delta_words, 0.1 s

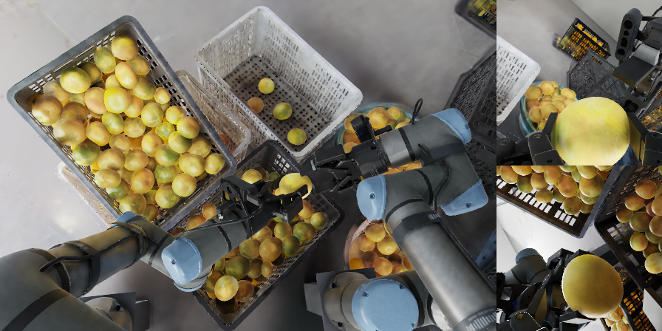R 179 744 202, -83 50 -23, 55 80 -24, 87. L 148 752 198, 76 31 57, 62 -62 -49, 62. Camera 1332, 6 95 30, 100 -6 0

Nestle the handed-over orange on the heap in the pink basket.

R left 10 down 7 near 4 tipaway 0 open 1 L right 9 up 6 away 2 tipaway 0 close 40
